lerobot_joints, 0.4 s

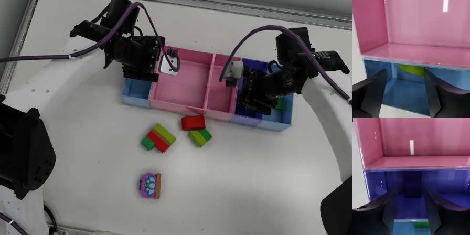R joints 14 132 111 -61 -28 -72, 440 -137 61, 0 48 -88, 100 -2 -2, 44. L joints -13 130 105 -42 24 78, 505 152 57, 25 -48 -84, -96 2 -29, 59. Camera 187 21 746, 25 4 -97, 17 -99 0
{"right_j1.pos": 14.3, "right_j2.pos": 131.8, "right_j3.pos": 111.2, "right_j4.pos": -61.5, "right_j5.pos": -27.9, "right_j6.pos": -71.9, "right_grip.pos": 49, "left_j1.pos": -12.7, "left_j2.pos": 130.2, "left_j3.pos": 105.3, "left_j4.pos": -42.5, "left_j5.pos": 24.1, "left_j6.pos": 78.2, "left_grip.pos": 67}

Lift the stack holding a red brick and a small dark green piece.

{"right_j1.pos": 14.5, "right_j2.pos": 131.4, "right_j3.pos": 111.9, "right_j4.pos": -63.6, "right_j5.pos": -27.7, "right_j6.pos": -71.8, "right_grip.pos": 49, "left_j1.pos": -12.6, "left_j2.pos": 129.8, "left_j3.pos": 105.4, "left_j4.pos": -44.2, "left_j5.pos": 24.4, "left_j6.pos": 78.2, "left_grip.pos": 67}
